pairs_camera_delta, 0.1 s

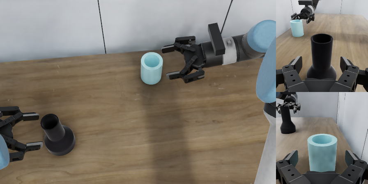R 83 -86 932, -98 18 9, -11 -86 50, 85. L -251 95 783, 91 -6 40, 27 83 -49, 68. Camera 828, 0 -50 -86

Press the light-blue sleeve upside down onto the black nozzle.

R: position x=-28 y=+10 z=+16 rotation rx=-0.3 ry=-3.3 rz=+1.2 | L: position x=+21 y=+11 z=+29 rotation rx=+1.3 ry=+4.5 rz=-1.5
